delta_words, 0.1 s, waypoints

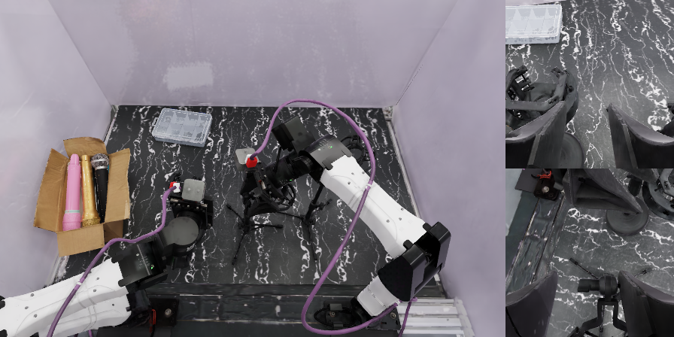R -9 636 300, -84 47 -29, -27 10 96, 60. L -125 664 328, 14 19 97, 99 5 -15, 42. Camera 899, 1 85 53, 100 -1 0

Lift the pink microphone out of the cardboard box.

R right 10 up 56 away 12 tipaway 6 cw 3 tipleft 4 open 18 L left 40 up 20 away 20 tipnear 7 ccw 4 tipright 1 open 1
